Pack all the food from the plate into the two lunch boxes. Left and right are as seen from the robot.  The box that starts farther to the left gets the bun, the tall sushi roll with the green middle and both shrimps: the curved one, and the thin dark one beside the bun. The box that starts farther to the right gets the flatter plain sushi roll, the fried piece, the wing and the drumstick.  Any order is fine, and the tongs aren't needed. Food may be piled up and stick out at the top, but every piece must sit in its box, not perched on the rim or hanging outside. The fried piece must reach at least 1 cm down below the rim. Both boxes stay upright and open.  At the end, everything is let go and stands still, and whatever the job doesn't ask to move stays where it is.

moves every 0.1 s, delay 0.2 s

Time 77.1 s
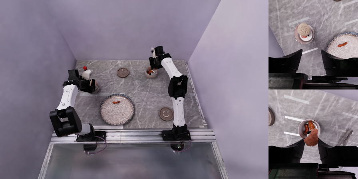C558 R547711443488582556597498524049 L419706382518579558595500470075

R498496503
hold
R500502499
R500503497
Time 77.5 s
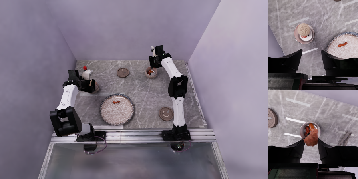C558 R546709445486580559597499525049 L419706382518579558595500470075

R500503497
R500503497
R500501497
R500500498
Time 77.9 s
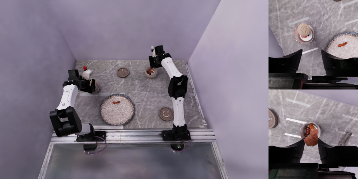C558 R546710445486580559597499525049 L419706382518579558595500470075

R500499498
R500497499
R500496500
R500496500 L498502509499500500506
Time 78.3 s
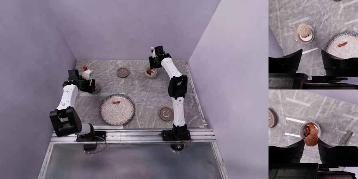C558 R546711444486580558597499524049 L419706382518579558595500470075

R500496500 L497504517498501500506
R500496500 L494507531497502501505
R500496500 L493510539495503501500
R500496500 L492513543495503502500
R500496500 L492514543495504503500
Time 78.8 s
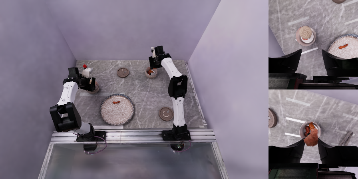C558 R546711444486580558597499524049 L418706388519580557595499470081

R500496500 L495520536495504503500
R500497500 L498525531495504503500
R500497500 L503530520496504503500
R500497500 L505531514498503503500
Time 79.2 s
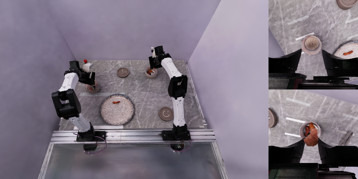C558 R546711444486580558597499524049 L413712402519583553595498469081

R495502504 L505525510500503503500
R490508509 L504522508501502502500
R486519513 L504520504500502502494
R484535515 L505517501499502502494
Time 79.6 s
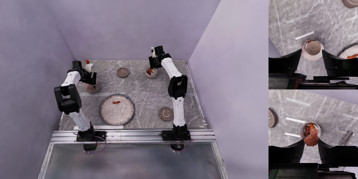C558 R545709445486580559597499525049 L414717406519583552595498468081

R489552510496500499500 L505514500499502502487
R495557508495501498500 L505512500498502501487
R499547506496501498500 L505512499498502501487
R501539505 L505512498498502501487
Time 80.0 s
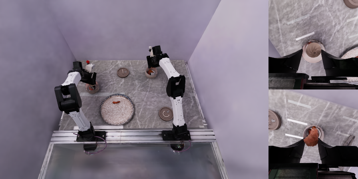C558 R540714447484579559596500526049 L414719407519583553595499468067

R502533505498502499514 L504510498498502501487
R502532503498502499510 L503507498499501501487
R502530502497502498508 L501505496495501502487
R503529501497501498500 L499505494491500503487
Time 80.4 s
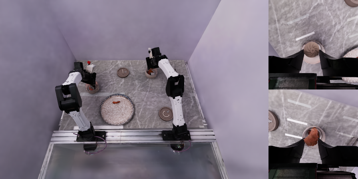C558 R540716448484578560597500526060 L415720407519583552594499466055

R503516501498501499500 L498504491487500504487
R503507501500501499500 L496503488485500505494
R503493500501501499500 L495502484485500505494
R503482500502501500500 L495501482487500504494
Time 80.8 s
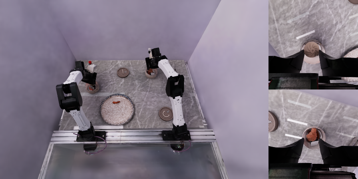C558 R540717448483578560597500526059 L415721407517586548594500466054

R503474500504501500500 L494500481488499503504
R503473500504501500500 L495499483490499502500
R504469497504501500520 L495499483491499501500
R504468494504501500520 L495498484492499501500
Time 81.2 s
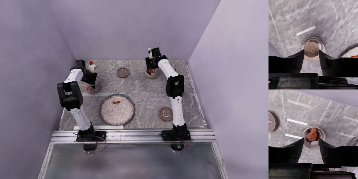C558 R540716448483578560597500526059 L414721405514590540594501465054

R505469492503501500514 L495497484493499501500
R505473490502501499511 L495496485494499501500
R506482488500501499510 L494496485495499500500
R507491487498501498508 L494495484496499500500
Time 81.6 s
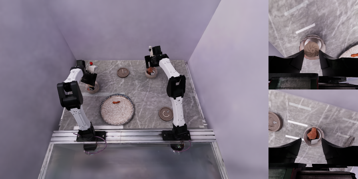C558 R540707448482575564597500526081 L413722403513592536594501465054

R506497487497501498500 L494495484496499500500
R507499487497501498500 L494492484496498500500
R507499486497501498500 L494489483496498500500
R507497487497501498500 L494488483496498500500
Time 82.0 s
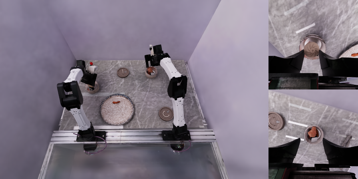C558 R540706446483575564597500526088 L413722402513592536593501464054

R506495491 L495488484496498500500
R505495493 L495488485497498500500
R505496494 L495488487497498500500
R505496495 L494488487498498500500
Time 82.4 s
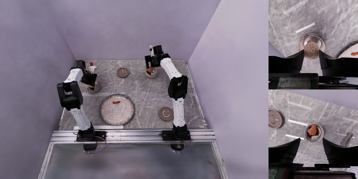C558 R541706444483577562597500526088 L413722402513593535593500464054

R504496495 L495489488
R503497497 L495489490
R503500498 L496491495
R502502499 L498494498
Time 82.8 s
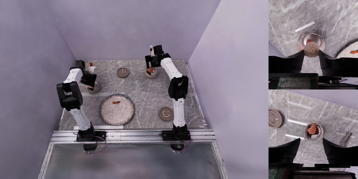C558 R542705443484577562597500526088 L413721399513594533594499465054

R501503500 L500497502
R500502500 L500499504
L500499504
L500499504
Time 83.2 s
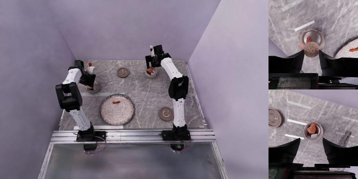C558 R542705442485577562597499525088 L412719397513594532594499466054

L500499504
L500499504
L500499504
L500499504
L500499503
L501499502
L501499502
L501500501
hold
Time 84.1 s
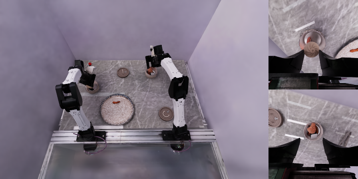C558 R542705442485577562597499525088 L412719398512594533594500466054

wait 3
L503501506503502498500
L507502513506503497500
L510509518509505495500
L512517520510506494500
L510528513507505495500
L508533508504503497500
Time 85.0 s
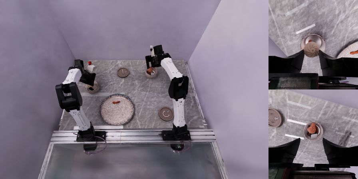C558 R542705442485577562597499525088 L413719402514591539593501464054

L505532505502502498500
L504530504
L504525503499502498514
L504521500498502498510
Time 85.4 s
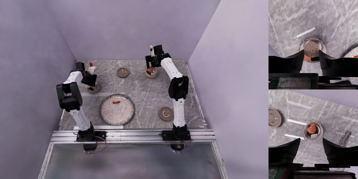C558 R542705442485577562597499525088 L414724404517588544593502462054

L505518498497502498508
L505517496496501498500
L505507495496501498500
L505496495496501498500
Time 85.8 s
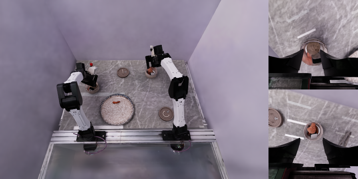C558 R542705442485577562597499525088 L414726406517587546592503462065

L505476495496501498500
L504457496496501498500
L514453489498506498500
L525459477498511499500
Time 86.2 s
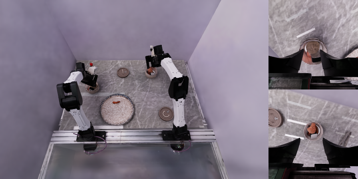C558 R542705442485577562597499525088 L414723405517588544592501462065

L530473468496513499500
L537483464495518499494
L540495460494520499494
L539504458494520499487
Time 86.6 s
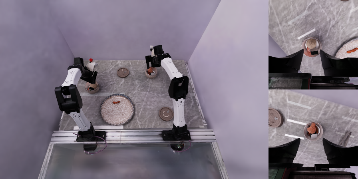C558 R542705442485577562597499525088 L418710403520587545589503455064

L541504457495521499487
L541501460496522499487
L539499462497521499493
L540502462497521499500
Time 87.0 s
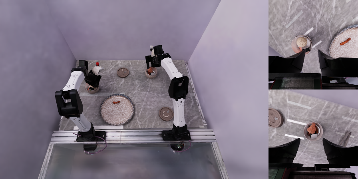C558 R542705442484577562597499525088 L428710394527588538580501440048

L539505460496521499500
L538506460496521499500
L538508460496521499500
L537510460496521499500
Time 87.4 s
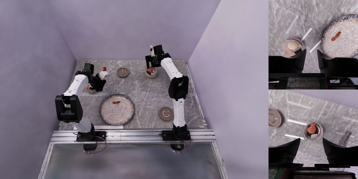C558 R542705442484577562597499525088 L439710385534588532566502425043

L535511461496519499500
L531512465497517499500
L526511470497515499500
L522510476498512499500
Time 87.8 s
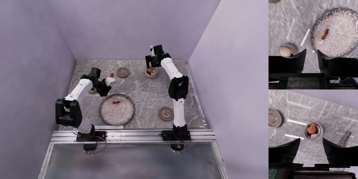C558 R542705442484577562597499525088 L450712375539589524550501413043

L519508482498510499500
L515506486499508499500
L512505488499507499500
L511505488499506499500
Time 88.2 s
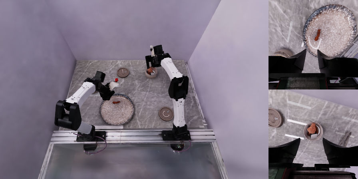C558 R542705442484577562597499525088 L456715369541589518540500408043

L511505488499506499500
L512505487498506499500
L511506487498506499500
L510505488498506499500
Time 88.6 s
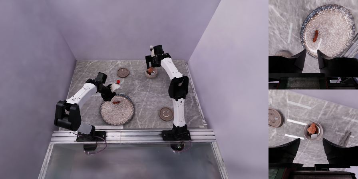C558 R542705442484577562597499525088 L458716368542589516536500407043

L508505489498504499500
L506503491498503499500
L505502492498503499500
L505502493498502499500
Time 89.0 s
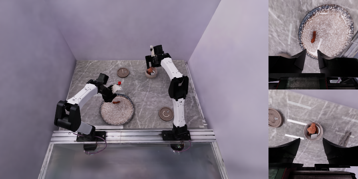C558 R542705442484577562597499525088 L460717366542589515533500406043

L505502493498502499500
L505502493
L504502493
L502501495
L501501497
L500500498
